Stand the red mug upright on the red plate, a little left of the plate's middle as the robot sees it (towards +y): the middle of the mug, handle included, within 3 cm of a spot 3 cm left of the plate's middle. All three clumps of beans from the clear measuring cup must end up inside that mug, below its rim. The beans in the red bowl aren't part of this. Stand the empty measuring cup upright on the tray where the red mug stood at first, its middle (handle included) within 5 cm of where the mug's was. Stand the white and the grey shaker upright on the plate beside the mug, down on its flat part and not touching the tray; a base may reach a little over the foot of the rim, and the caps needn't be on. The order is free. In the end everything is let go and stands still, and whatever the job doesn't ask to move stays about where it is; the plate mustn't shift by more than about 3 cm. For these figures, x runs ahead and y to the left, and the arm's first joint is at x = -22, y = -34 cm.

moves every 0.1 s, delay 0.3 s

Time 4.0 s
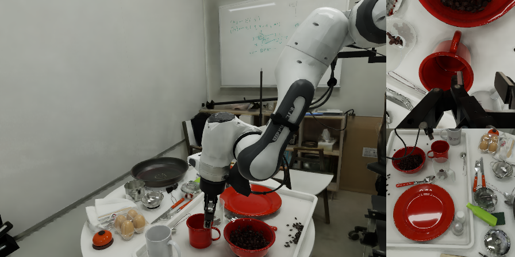C515 R506627426485598513492512401045e601490399

R491500503502498501500
R493498503
R493498503
R494498503
R494499503
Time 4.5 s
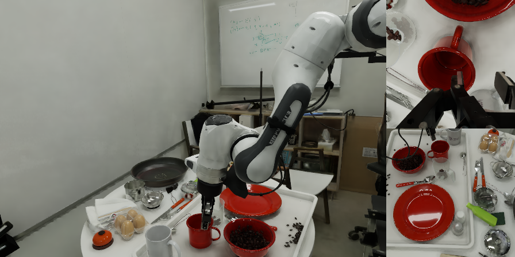C515 R504629427485598513493512401045e600492400

R496500502
R498500501
hold
hold
hold
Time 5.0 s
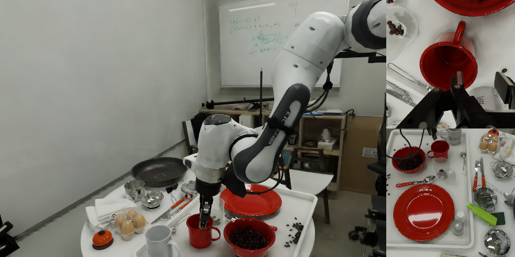C515 R502628427484598515495514401045e600492400

hold
R498510501
R496520502
R496519502
R495524503
R494523503
R494521503
R494514502
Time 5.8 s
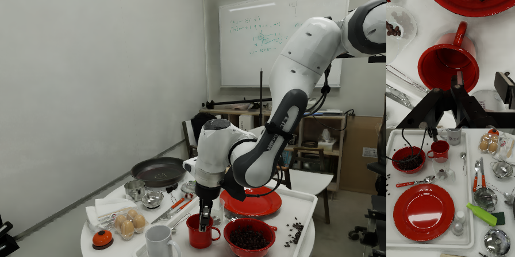C515 R502632428484598515495514401045e598495400

R495512502
R495510502
R496509502
R496509501
R497510501
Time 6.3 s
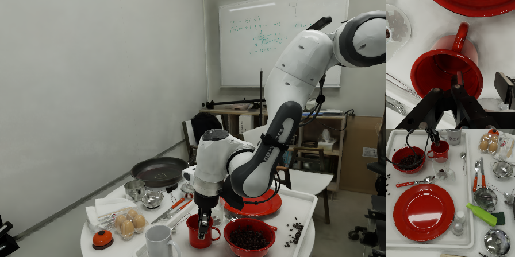C515 R501639429484598514495514401045e595500401

R497510501
R497509501
R497506501
R497503501
R498501501
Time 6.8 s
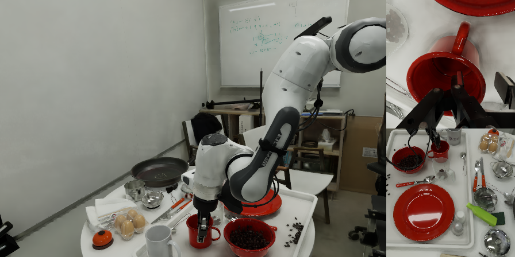C515 R500643429484598515496514401045e594503401

hold
hold
hold
hold
R500500500500501500460
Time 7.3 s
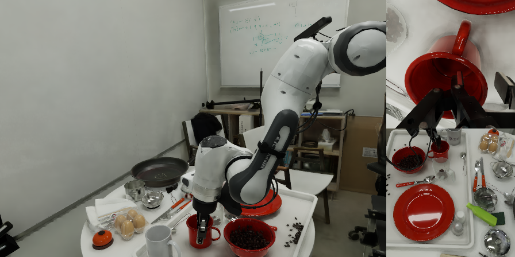C515 R499644429484598515495514401045e593505401

R500500500500500500460
R500500500500500500460
R500500500500500500471
R500500500500500500486
R500500500500500500491
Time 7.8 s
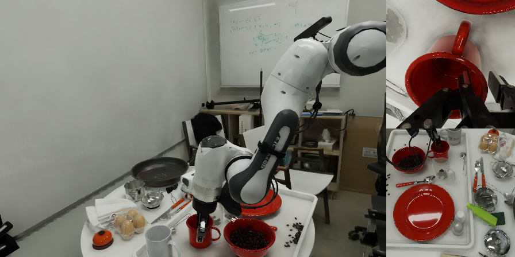C515 R499644429484598515494514401030e593505401

R500500500500500500491
R500500500500500500491
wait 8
R500477500
R500453500
R501431499
R505415498
R521416504498501498492
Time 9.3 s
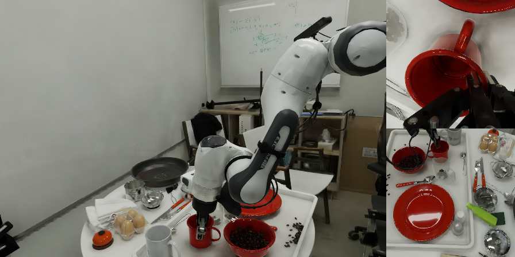C515 R498643430483597515494514401009e594503401

R537425512497502497492
R549449520496503497492
R555470525496504497492
R556484524496504497492
R543492513495503497492
